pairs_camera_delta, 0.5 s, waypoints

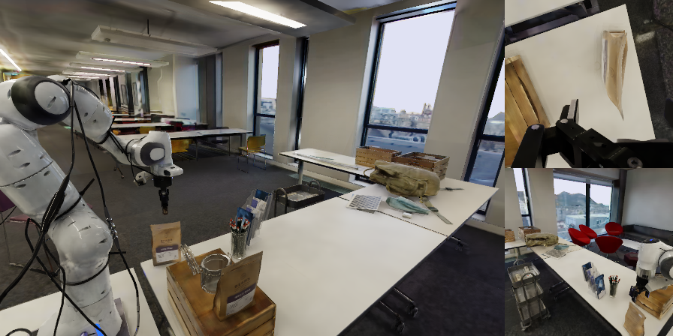R -374 187 1056, 0 98 21, -34 -20 92, 87. Camera 717, 3 -97 -26

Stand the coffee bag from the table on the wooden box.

position x=-6 y=+3 z=+8 rotation rx=+0.8 ry=+0.3 rz=+1.4 grip=+1
